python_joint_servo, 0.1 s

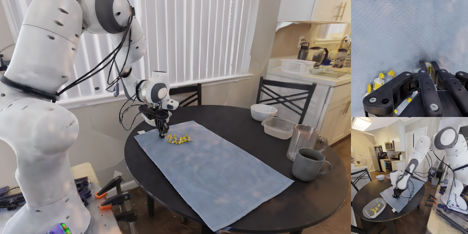R joints 28 30 3 -121 -2 150 36, 496 291 17, 0 0 -100, 7 100 0, 11. Camera 58 -499 528, 51 76 -40, 83 -55 0
arm.servo_j([0.484, 0.523, 0.047, -2.105, -0.028, 2.622, 0.635])
arm.gripper.move(0.011)

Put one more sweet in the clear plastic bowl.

arm.servo_j([0.482, 0.517, 0.049, -2.112, -0.029, 2.623, 0.627])
arm.gripper.move(0.000)
